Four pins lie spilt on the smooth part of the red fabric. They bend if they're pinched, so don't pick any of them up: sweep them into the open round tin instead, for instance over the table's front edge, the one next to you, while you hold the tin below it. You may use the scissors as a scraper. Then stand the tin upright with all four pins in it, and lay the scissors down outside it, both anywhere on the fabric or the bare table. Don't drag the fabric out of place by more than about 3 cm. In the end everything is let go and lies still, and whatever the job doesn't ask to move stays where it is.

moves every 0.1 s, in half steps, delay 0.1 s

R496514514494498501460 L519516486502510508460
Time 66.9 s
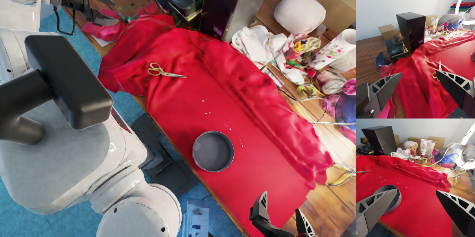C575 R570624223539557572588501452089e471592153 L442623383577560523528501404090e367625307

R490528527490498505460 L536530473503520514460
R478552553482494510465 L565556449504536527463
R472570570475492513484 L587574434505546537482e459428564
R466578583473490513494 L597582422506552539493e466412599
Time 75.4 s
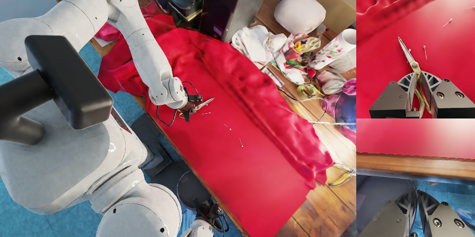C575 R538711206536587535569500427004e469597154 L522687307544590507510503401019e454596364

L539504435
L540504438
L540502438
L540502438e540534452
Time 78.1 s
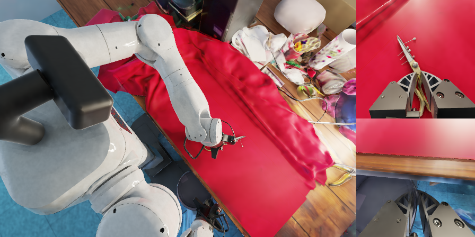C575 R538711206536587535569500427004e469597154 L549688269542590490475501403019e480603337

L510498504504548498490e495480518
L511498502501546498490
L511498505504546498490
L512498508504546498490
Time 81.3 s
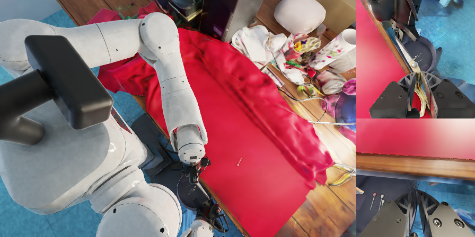C575 R538711206536586535569500427004e469597154 L514688235508590458401502485018e484598333

hold
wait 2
R505500496 L510484506
R507500493 L519470512
R511500486 L549478531503494499490
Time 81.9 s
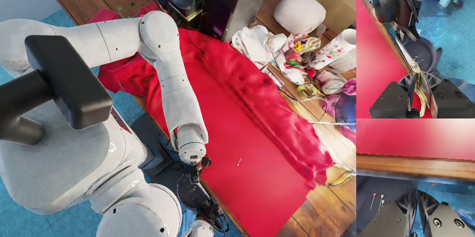C575 R538711206536586535569500428004e469597154 L516685236509590457401502485018e484596333

R511500483 L575492550503490499490
R512500481 L599500565503486499490
R511502483 L607500570504484500490
R511502483 L607502570506484499490
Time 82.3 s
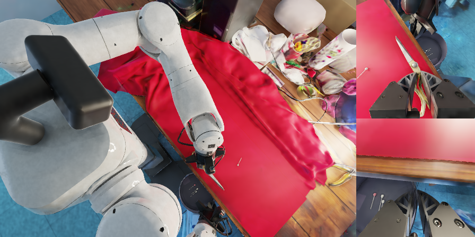C575 R541710203536586535569500428004e470597154 L533684248511591459403502477018e485592334

R511502483 L605502566506486499490
R511500483 L602502567504486500490
R510500485 L602500567504486500490e508516472
R505500492 L580504553504488500490e507524474
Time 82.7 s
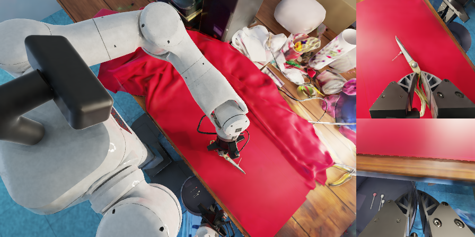C575 R543710200536586535569500428004e471597153 L555684262515592464405503468018e487591330

R500502496 L556510531500490500490
L526518512
L508526505
L497520498
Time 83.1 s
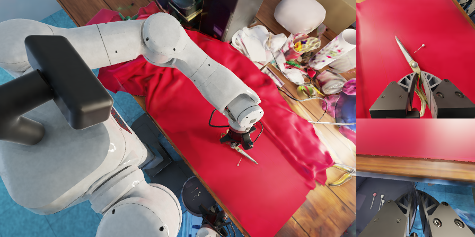C575 R543710200536586535569500428004e472596153 L563686266518592465407504464018e488594326

L497510498
L498504499
L497504501
L496504500
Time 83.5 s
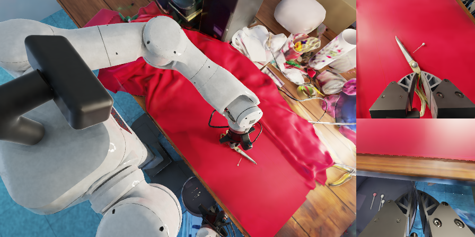C575 R543711200536586535569500427004e472596153 L563687266517592465407504464018e488595325

L496504500
L498502499
hold
hold
hold
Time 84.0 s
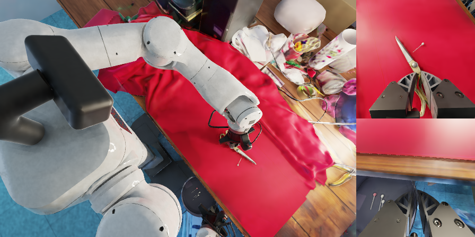C575 R543711200536586535569500427004e472596153 L562687266517592465407503464018e488595325

hold
L488502485
L474504469
L463502453499504502490
L461500449499506502490
L462498448499514502490
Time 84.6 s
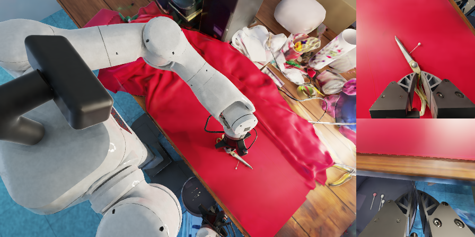C575 R543711200536586535569500427004e472596153 L557688259516592465406504466018e488596325

L460498444497520501490e499514490
L460498451500522500490e498516492
L455498448497522501490
L456498450499522502490
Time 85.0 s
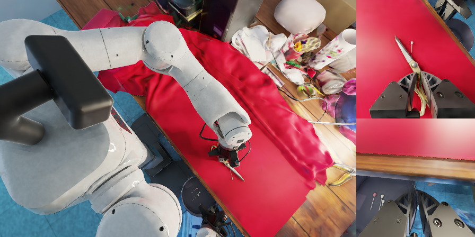C575 R543711200536586535569500427004e472596153 L548688249511592463402503480018e488597324

L452500453500522500490
L453498458501516498490
L451498462500510500490
L453498463e490528505
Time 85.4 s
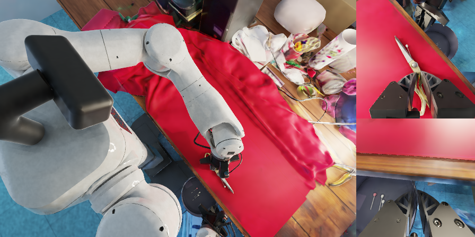C575 R543711200536586535569500427004e472596153 L539688240506592462400503492018e488598322

L451500462e487536506
L451500462
L457500468
L461500473
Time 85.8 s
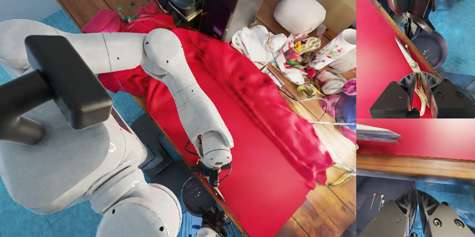C575 R543711200536586535569500427004e472596153 L530688233506592462400503492018e486603322

L460500470501502503490
L462500471
L463498469
L477498481
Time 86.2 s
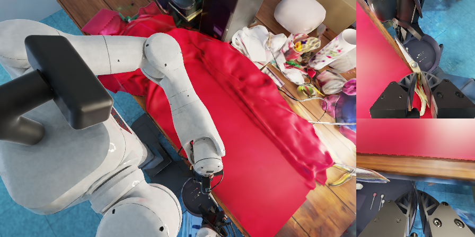C575 R543711200536586535569500427004e472596153 L524688229505593463400503493018e486605321

L490496489
hold
hold
hold
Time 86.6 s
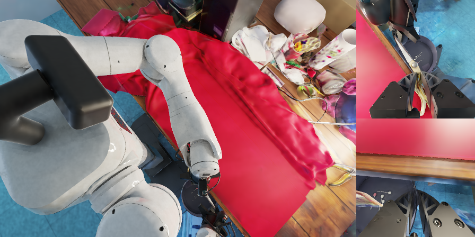C575 R543711200536586535569500427004e471596153 L522688228505593463400502493018e485606322

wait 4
R480500483 L500484512
R461500468 L499468523
R434502447 L504476564500496500490
R422500436 L505492593498496499490
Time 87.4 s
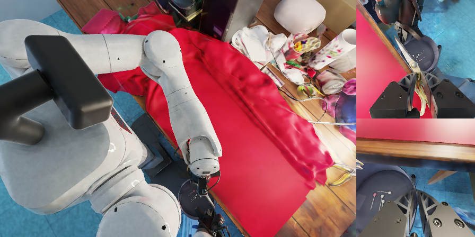C575 R536710195537586536569500428004e467591154 L521684232504592462400502493018e484603327

R432462443 L504502614499494502490
R452422460 L502502620
R485386483 L504502621500494500490
R497374493 L504502621499494502490
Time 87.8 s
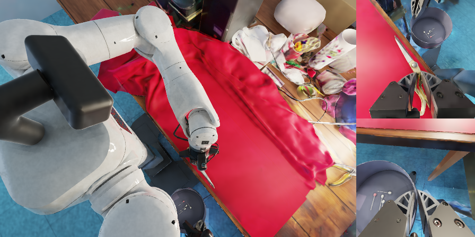C575 R526697186536587535569501427004e459576156 L521683253505591460400501490018e477599343

R514374509 L501502621499494502490e451464570
R524382518 L503502623
R562430549 L500502612502494501490
R593476571 L502502601
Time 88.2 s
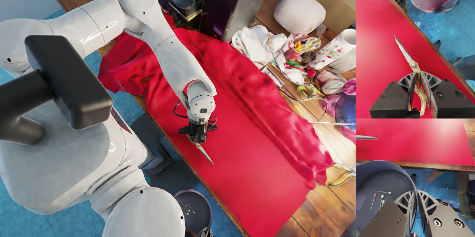C575 R532676190536587533567501426004e458564158 L520684275505591458401499487018e468594355

R607494592e568582456 L502508568500498500490
R607498592e582594460 L504514543e480510513
R609498593 L500518522e487516506
R610498591 L499522513
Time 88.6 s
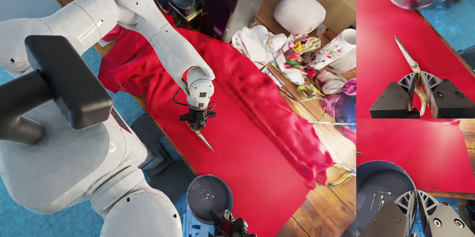C575 R553676207536587534568501426004e473578152 L520686284505591458401499486018e463592359

R603500584 L499514509
R593502578 L500508507
R562512551 L501502506
R537520531 L501502506
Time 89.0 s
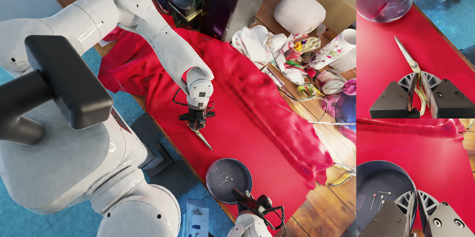C575 R571677222536586535569500427004e493589151 L520688285505591458401499486018e462594359

R516530515 L501502506
R511532512 L501502506
R504520505 L500502504
R503506499
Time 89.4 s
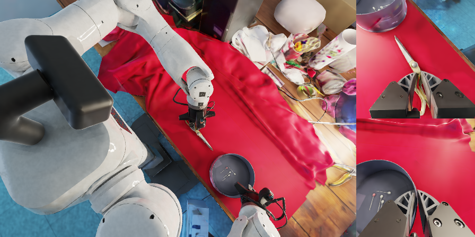C575 R573683224536586535569501428004e500591152 L520688285505591458401499486018e462594359

R504500498
R504500498
R504500498
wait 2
R501500498498500499521 L500500500500498500523
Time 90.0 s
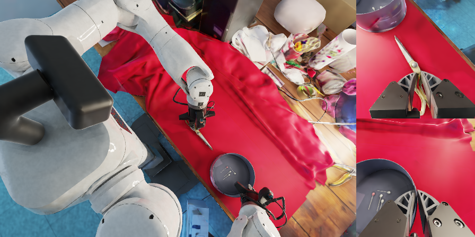C575 R573683224536586535569501428004e501592152 L520688286505591458401499486018e462594360

R501500498498500499521 L500500500500498500523
R497500501500498500514 L499500497500500500517
hold
hold
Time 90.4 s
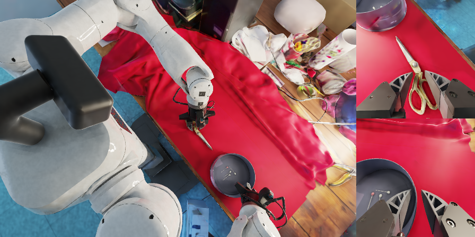C575 R574683224537586535569500428023e500591152 L520688286505591459401499486039e462593360

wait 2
R500474500 L499476502
R500450500 L498452503
R515424495 L498420525
R526410488 L493400541
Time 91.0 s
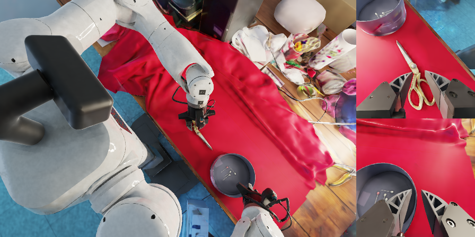C575 R574674224535587535570500428023e498590152 L518679286504591458401498486039e460590362

R541422484 L497412543e457462530
R545440481e517470499 L498430537e463476521
R527470487e517472499 L499464521
R510492495 L502488511
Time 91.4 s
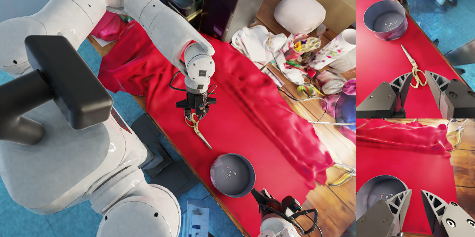C575 R581661221537586535569499428023e498588151 L518665292505591458401499486039e454584366

L500498504
L500500504
L500500504
L502500504
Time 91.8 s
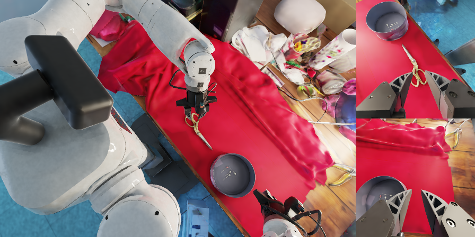C575 R581662221537586535569499428023e498587151 L517665293505591458401499486039e454583366

L501500503
hold
hold
hold
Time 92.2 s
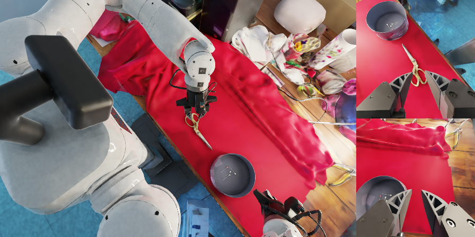C575 R581662221537586535569500428023e498587151 L517665293505591458401499486039e453583366

hold
hold
hold
hold
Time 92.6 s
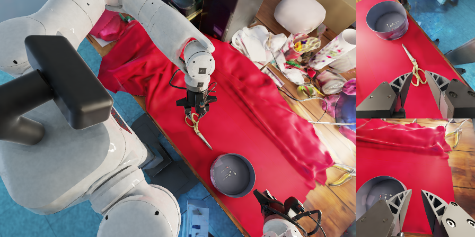C575 R581662221536586535569500428023e498587151 L517665293505591458401499486039e453583366

done
